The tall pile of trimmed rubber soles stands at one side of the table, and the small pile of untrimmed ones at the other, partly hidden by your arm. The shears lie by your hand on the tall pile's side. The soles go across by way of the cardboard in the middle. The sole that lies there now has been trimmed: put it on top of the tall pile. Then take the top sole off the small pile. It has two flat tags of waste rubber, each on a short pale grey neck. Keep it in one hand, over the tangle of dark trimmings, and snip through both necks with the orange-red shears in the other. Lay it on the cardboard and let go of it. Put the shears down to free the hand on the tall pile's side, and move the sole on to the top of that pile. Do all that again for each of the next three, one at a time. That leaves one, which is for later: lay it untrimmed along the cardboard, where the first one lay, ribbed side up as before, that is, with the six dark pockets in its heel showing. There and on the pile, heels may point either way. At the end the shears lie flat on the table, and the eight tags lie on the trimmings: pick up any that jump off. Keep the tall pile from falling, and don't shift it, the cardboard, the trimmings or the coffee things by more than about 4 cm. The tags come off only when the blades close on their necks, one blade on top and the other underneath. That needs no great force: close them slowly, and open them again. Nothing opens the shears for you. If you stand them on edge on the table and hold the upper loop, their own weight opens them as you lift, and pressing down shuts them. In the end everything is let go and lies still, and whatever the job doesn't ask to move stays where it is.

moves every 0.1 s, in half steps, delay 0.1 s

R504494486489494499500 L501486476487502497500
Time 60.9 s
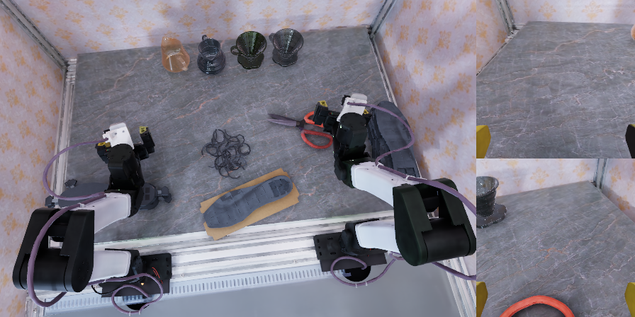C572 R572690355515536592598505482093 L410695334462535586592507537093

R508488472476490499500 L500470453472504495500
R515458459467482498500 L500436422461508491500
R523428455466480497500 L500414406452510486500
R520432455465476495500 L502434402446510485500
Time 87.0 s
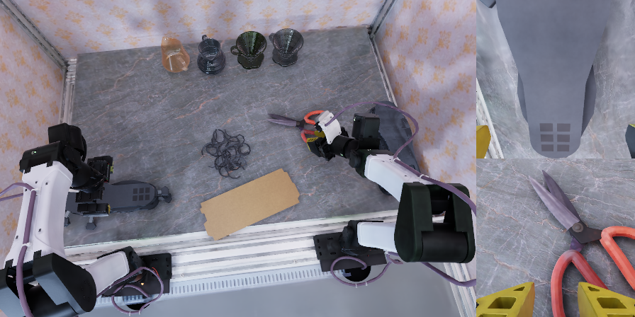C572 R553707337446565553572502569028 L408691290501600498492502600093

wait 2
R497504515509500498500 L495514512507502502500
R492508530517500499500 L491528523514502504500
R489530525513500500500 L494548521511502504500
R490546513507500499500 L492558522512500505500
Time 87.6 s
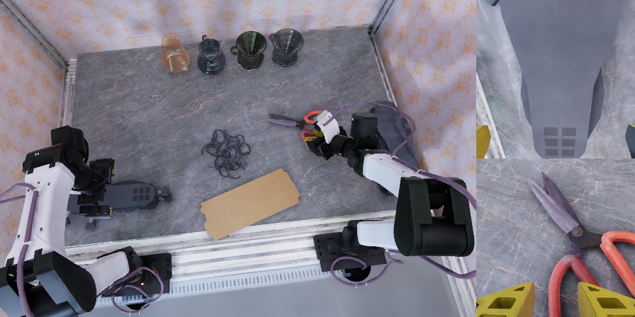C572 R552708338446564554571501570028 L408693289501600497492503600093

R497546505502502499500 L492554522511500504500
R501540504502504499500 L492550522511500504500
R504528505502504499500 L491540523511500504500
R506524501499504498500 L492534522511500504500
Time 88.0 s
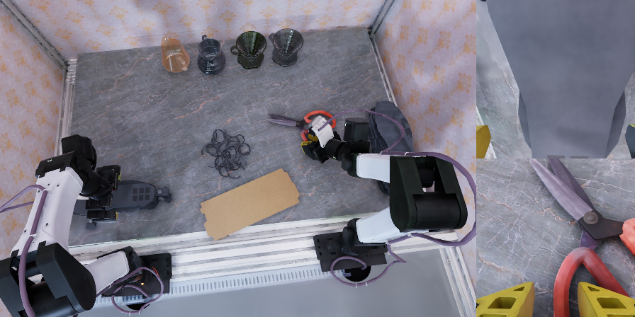C572 R550717338445565552570502571028 L409703287502600496492505600093

R506514501 L492526522508500504500
R506508501 L493520519507500502500
R504508499 L493514519507500502500
R505508496 L493508519508500504500
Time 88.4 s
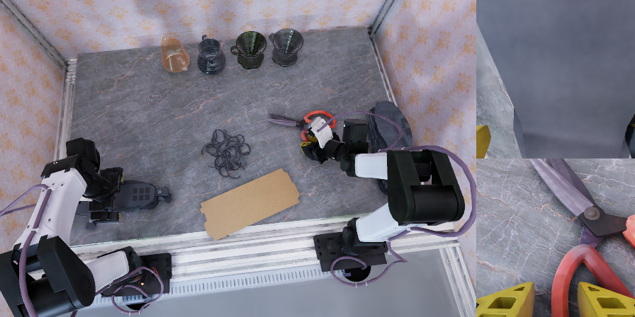C572 R550718338445565552570502571028 L409706286502600495492505600093

R505506496 L493506519508502504500
R505508496 L493504519508500504500
R505508496499504498472 L494504518508500504500
R505506496499504498472 L494504518508500504500
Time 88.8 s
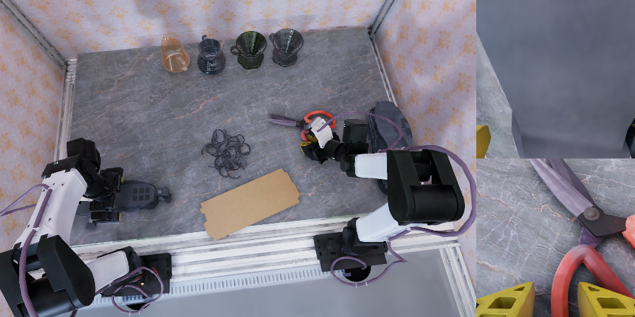C572 R550718338445564553571502571019 L409707287502600496492505600093

R503508495496502498490 L494504515507500502500
R503506495496502498490 L495502512
R502506496496502498490 L498502507
R503512487492502499490 L500500503500500500460
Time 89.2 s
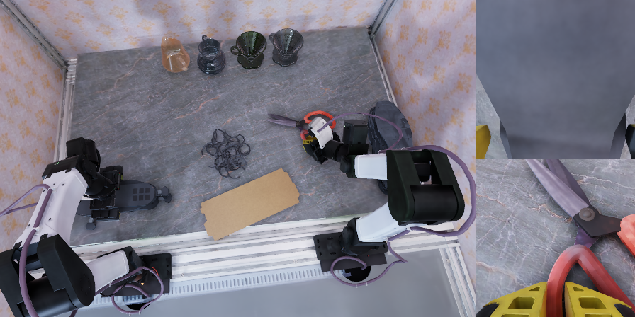C572 R551718338446564554571501570010 L408707289501600499492501600093

R503518482486502499490 L500500500500502500460
R502514475482502500490 L501500492496500498460
R502510465476502499490 L504500486493500498460
R503482472480502498490 L506490479490502498460
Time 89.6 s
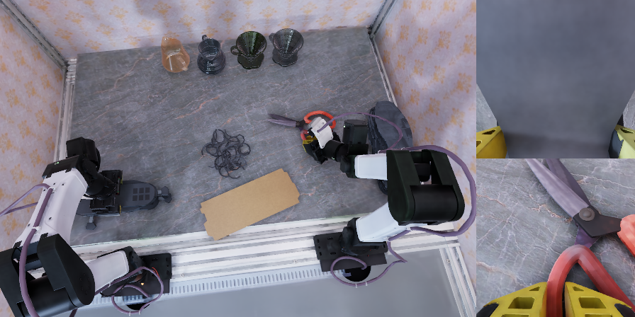C572 R551718338446564554571501570010 L408707289501600499492501600065

R502460477484502500490 L510480471486502496460
R500462484489500499490 L510480471486500496490
R497444505501498502490 L508456475489500496490
R493422526513496503490 L504436486493500498490
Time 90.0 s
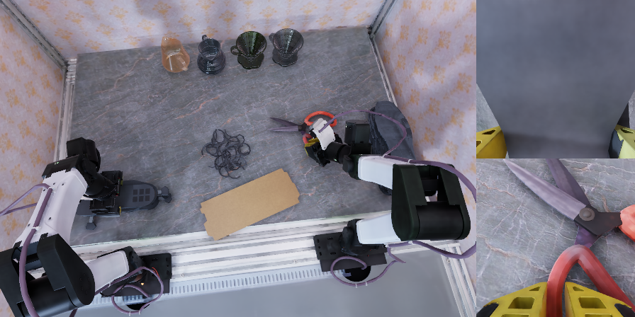C572 R552716334448569550573505568010 L409707288501600497492504600065

R493426529515496503490 L502432496499500498490
R491432533518494503490 L500440500503500500490
R491438536523494502490 L502454496503500500490
R491438539524494504490 L502458496
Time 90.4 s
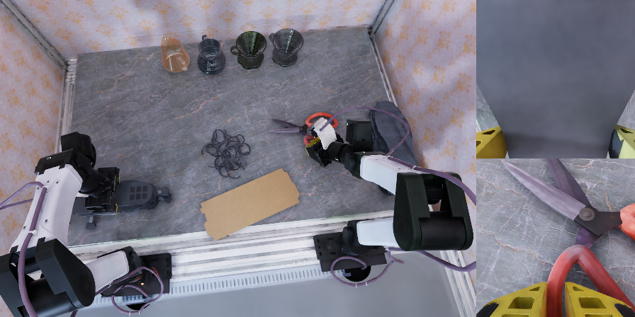C572 R552715332449572547573508567010 L408701288501600496492504600065

R491436542527494504490 L498458501504502502490
R491436542527494504490 L498456504507500502490
R491442539524494504490 L498460501
R492458528518494503490 L502464499
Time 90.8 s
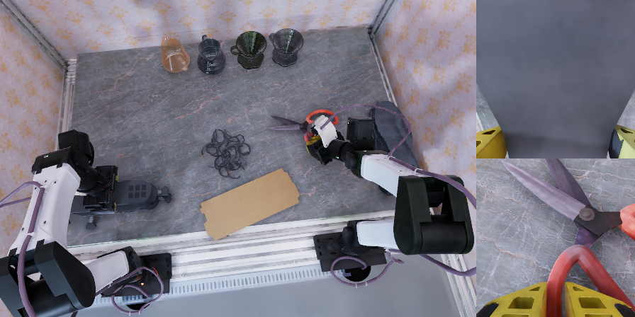C572 R552711335449570550573506568010 L408699289501600497492503600065

R492478515511494504490 L500468497
R494492505507496502490 L502470496
R495494504506496501490 L500472497
R498496504 L500472497
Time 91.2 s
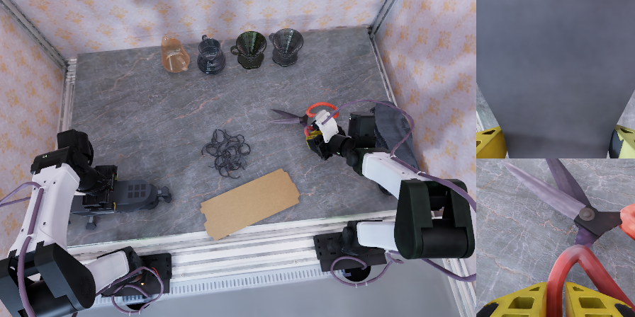C572 R551708337447567552573504569010 L408698289501600497492503600065

R498496504 L500476497
R501498504 L502486496
L502494496
hold
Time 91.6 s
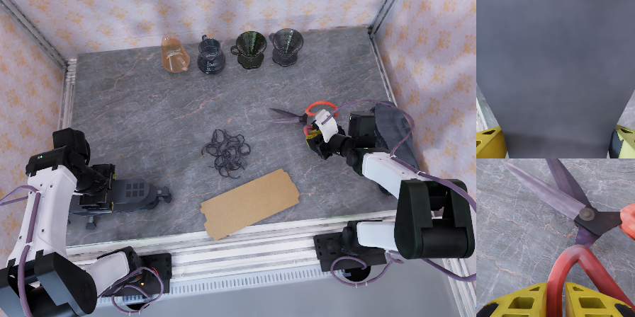C572 R551707338446566553572503570010 L408695289500600499492501600065

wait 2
R502504499
R500504497
R502504499
R493498485484504500490 L506502501500510500490
R487490472472508500490 L511504501500520500490
R475472464454514502490 L522506498500534500490
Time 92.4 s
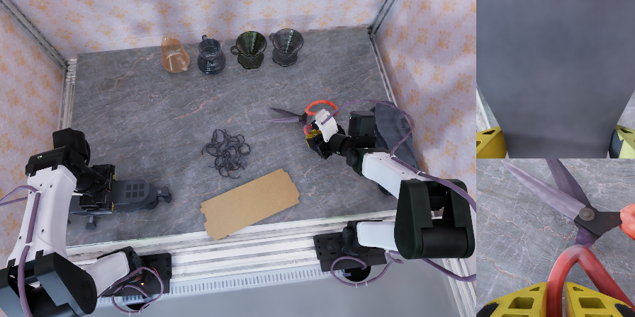C572 R550706337446566552571503570010 L408695289500600498493502600065

R471454462446520501490 L530508496500546500490
R470450458439524502490 L536510493501552502490
R472456448432528500490 L538514489500556500490
R477468438423530499490 L537518485497556500490
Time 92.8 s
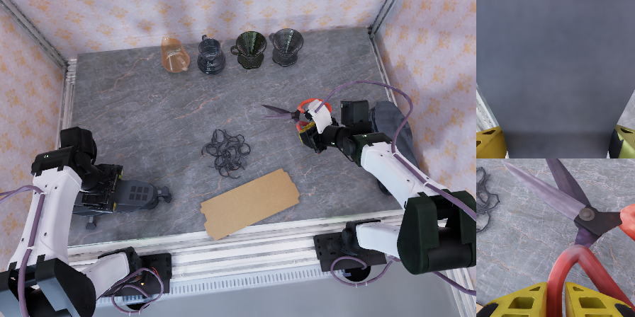C572 R542696336445572543572515568010 L412694289500600500511500599065

R479472437422530497490 L537520485497556500490
R480474439421530496490 L537520485498558501490
R480482439418530495490 L537520485498558501490
R482486437415530492490 L535518486498558501490
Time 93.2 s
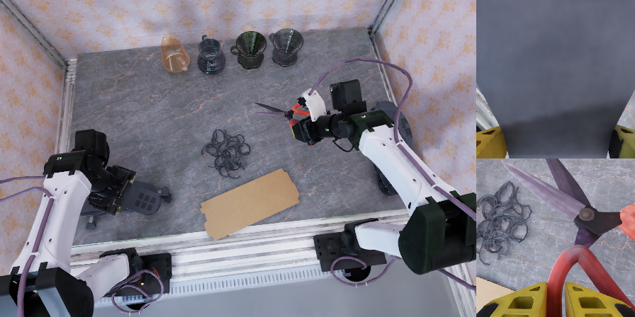C572 R535685333445578529576533556010 L418695288500600499536501593065

R483486436415528492490 L532518489498558501490
R482484437415528492490 L532518489498556501490
R479486437417526494490 L534516490500556503490
R477488435415526495490 L535516492500558503490
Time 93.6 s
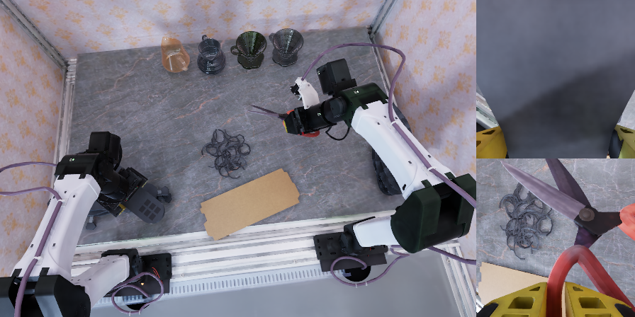C572 R529678332446583513580546538010 L423696287500600499559501580065

R476490434415524495490 L533514493501558502490
R476490434412524495490 L530516496501556502490
R475488435412524495490 L530514498501556502490
R476496434412524495490 L531516500501556502490
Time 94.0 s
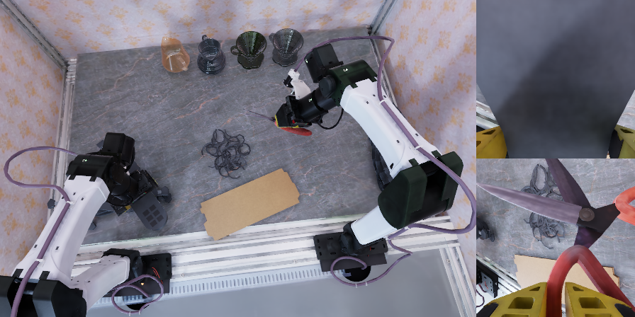C572 R523674331444583496581556518010 L429696286500600499578501562065

R477500435414524494490 L533516502501558502490
R478506433411522493490 L531516503501558502490
R476506434408522493490 L531518503503558503490
R476508437412520495490 L530520501504558502490
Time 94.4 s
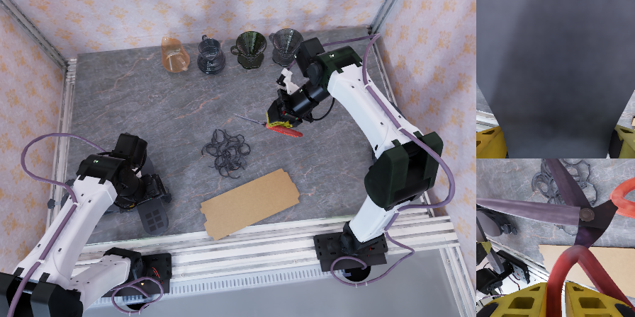C572 R517674330440578480580560497010 L434696286499600499592501540065

R478508440415518492490 L531522500504558502490
R481514443430512491490 L529524494503556500490
R485520448440506487490 L529526488503558500490
R488526448449500488490 L527528485504558502490
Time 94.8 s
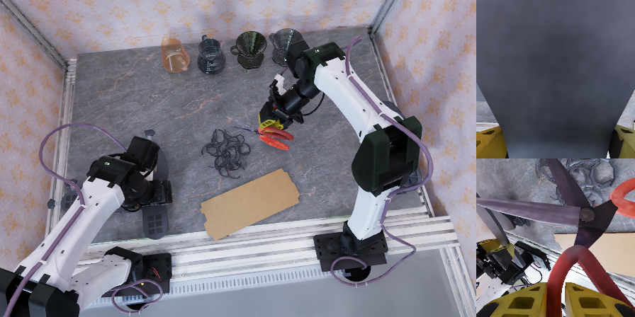C572 R512676329438571467578560481010 L438696284499600499599501515065

R489528452454496486490 L528526484506558501490
R492530452457494486490 L532524492507556499490
R494528453460494486490 L537524498507556499490
R500520453461496488490 L539524504507556499490
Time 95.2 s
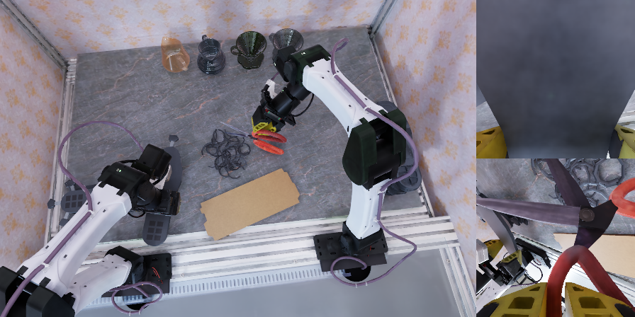C572 R508681328439570462579558481010 L443698281499600499599501488065

R504512455464498488490 L536526506506552501490
R507510455463498487490 L529526507504542502490
R508510457465500490490 L525528508503536503490
R508508457467500491490 L522526508503532500490
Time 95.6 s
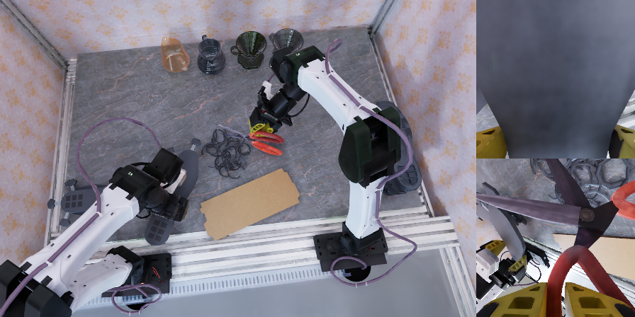C572 R506683328440569460579558482010 L448699281499600500594501467065

R511506457466500494490 L520524509503528500490
R511508457468500496490 L516520510503520500490
R511510457469500500490 L511520509503514500490
R514514457470502502490 L508516509504510502490
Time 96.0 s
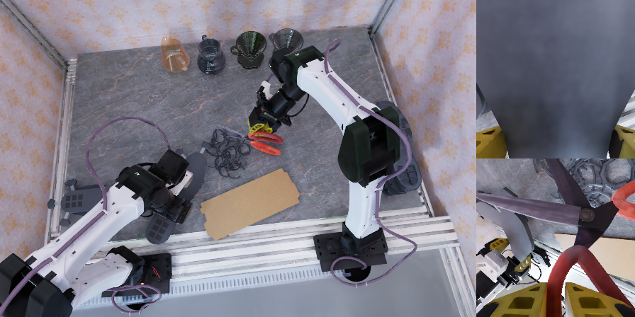C572 R506682328439568460578560483010 L450700281499600500591501458065

R515516456470502502490 L508516509504510502490
R518512453470502502490 L508516509504508502490
R524506454470502499490 L508516509503508500490
R528504453471502496490 L505514506503506500490
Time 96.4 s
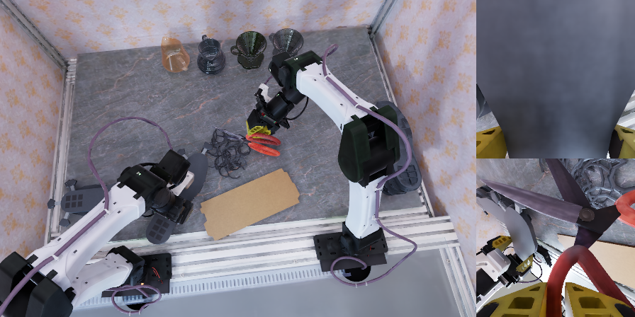C572 R505685328435564459574565485010 L450701281499600500590501456065

R530502452472502495490 L501512504
R528498453471502493490 L499508498
R528498453470502489490 L497504500
R526498453468502487490
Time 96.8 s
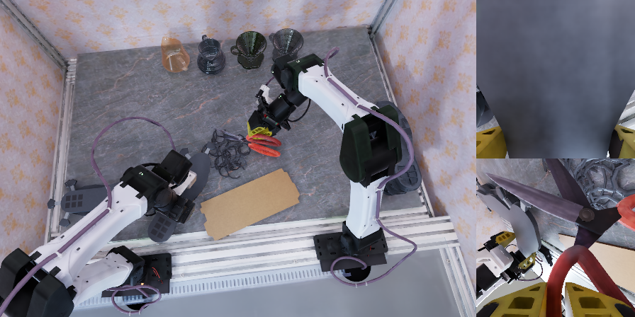C572 R505685327433562459572568485010 L451702282500600501589501454065

R526498453468502487490
R526498453468502487490
R524498454468502487490
R524496457470502486490
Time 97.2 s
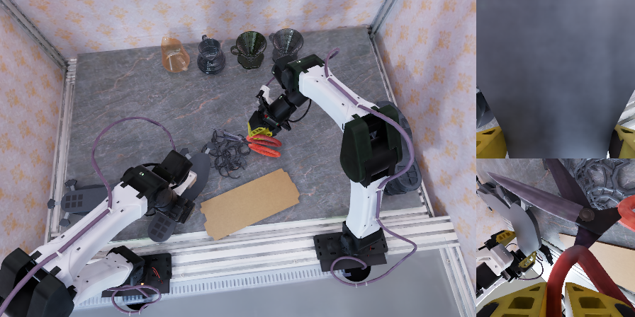C572 R505686327433561459571568485010 L451702282499600501589501454065

R522494458473502486490
R519494463476502486490
R515494472481502490490
R510492478485500492490
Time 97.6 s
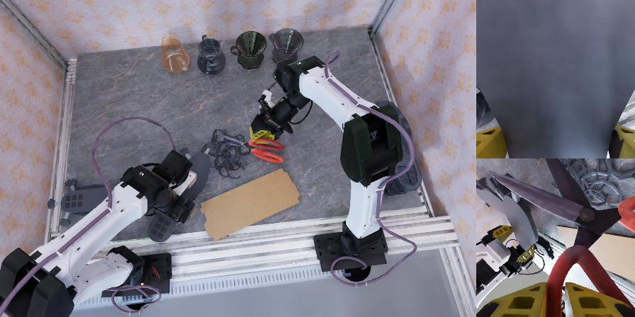C572 R507686324434560455573565480010 L451702282499600501589501454065

R507492484489500493490
R505494491493500495490
R502496496
R498496501
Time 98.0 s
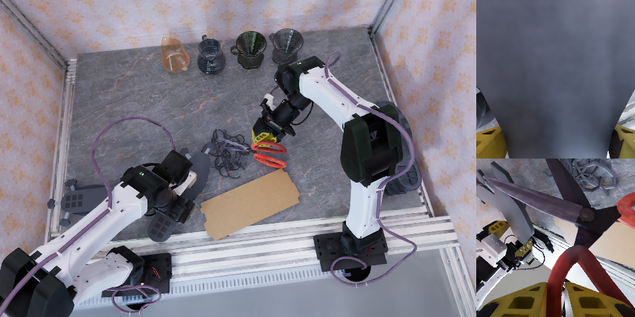C572 R508686321436560451575561476010 L451702282499600501589501454065

R498496504
R498496504
R498496504
R498496504
R498496504
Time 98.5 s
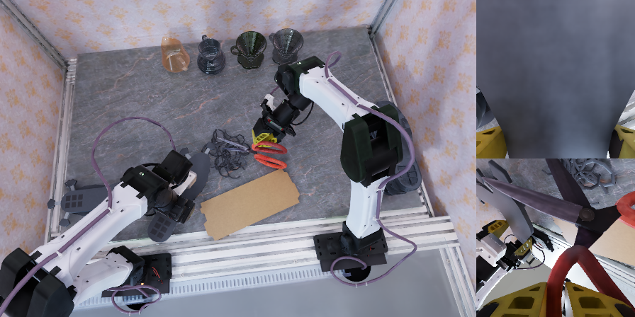C572 R509685321436560451576561476010 L451702282499600501589501454065

R498498504
R497498505
R497498505
R497498503
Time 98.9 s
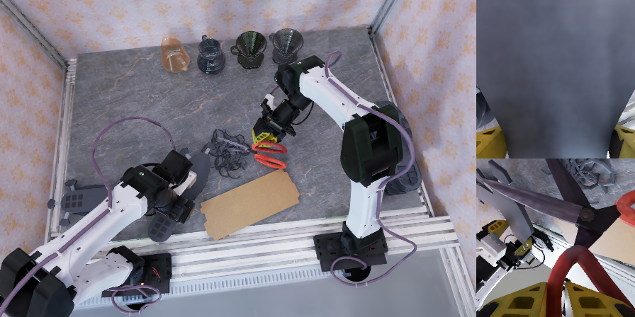C572 R509685321437560451576561476010 L451702282499600501589501454065

R498500501
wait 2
L509500511
L518500524502500499490
L530498540
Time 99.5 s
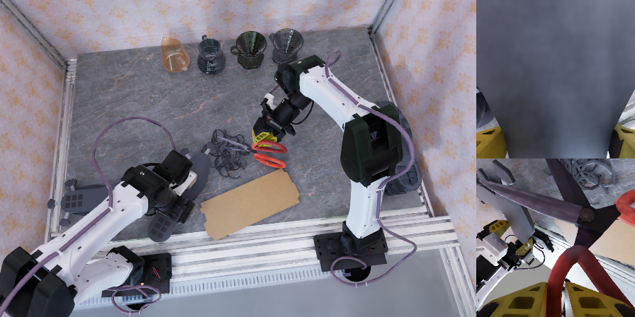C572 R509685322436560451576561476010 L451703281498600500589501454065

L545490557506500495490
L556484560510500494490
L559484549510500494490
L557484528509500495490
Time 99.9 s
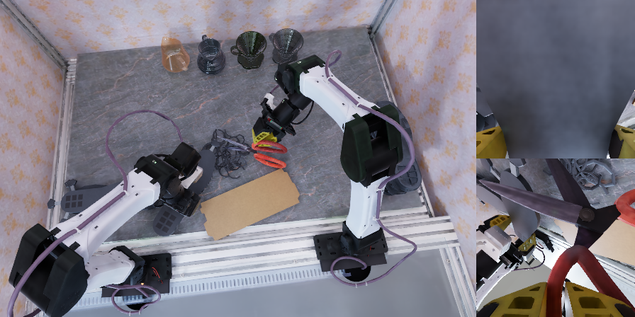C572 R509685322436560451576561476010 L455704286497600497588502453065

L554484518508496494490
L543486514508496494490
L537486513508494494490
L537486513508494494490
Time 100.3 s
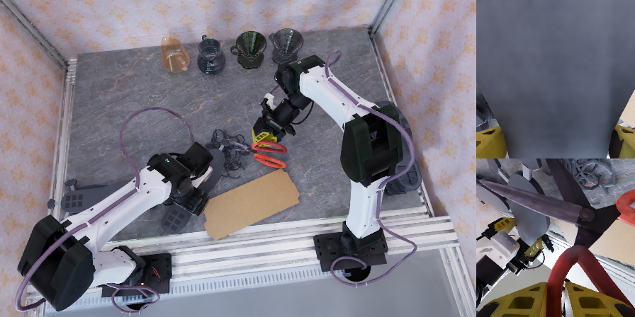C572 R509685322436560451576561476010 L460704287497600498587502451065

L540484514508494494490
L538484515508496494490
L536486515508496494490
L534486513508496494490
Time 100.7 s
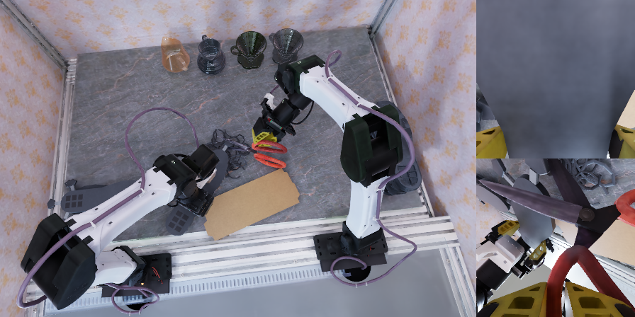C572 R509685322436560451576561476010 L463704286497600498588502452065

L534486513508496494490
L531486516508496494490
L527486517508496494490
L523486518506496495490
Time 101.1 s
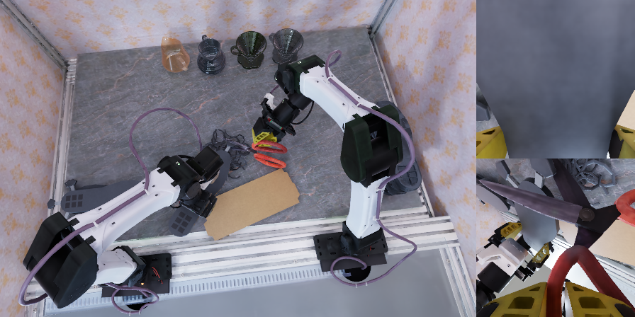C572 R509685322436560451576561476010 L465704285497600498588502452065

L520486517508496494490
L520486517508498494490
L518486516506498495490
L517488514506498495490
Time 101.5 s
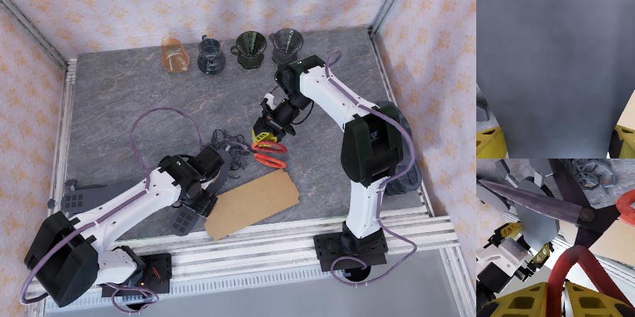C572 R509685322436560452576561476010 L466704286497600499588502453065

L513492510505498496490
L505498503
hold
hold
